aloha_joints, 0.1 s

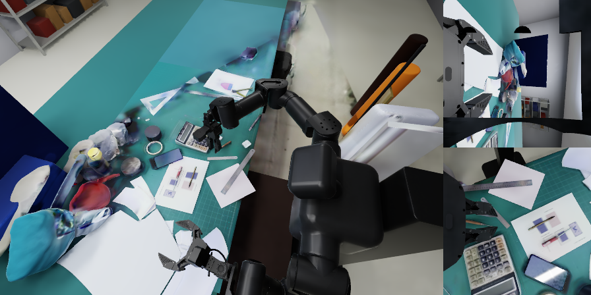R joints -79 -57 79 -109 -19 78 72, 455 -270 68, -7 12 -99, 91 -41 -11, 31. L joints 6 8 13 -156 13 69 -10, 485 233 212, 96 -14 -25, -15 -99 0, 108. Camera 250 319 1037, 15 -53 -84, -96 -28 1
[0.101, 0.146, 0.235, -2.723, 0.233, 1.201, -0.167, 1.00, -1.381, -0.993, 1.381, -1.903, -0.333, 1.358, 1.263, 0.28]

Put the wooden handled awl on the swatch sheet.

[0.101, 0.146, 0.235, -2.723, 0.233, 1.201, -0.167, 1.00, -1.384, -1.116, 1.393, -1.926, -0.342, 1.413, 1.286, 0.29]
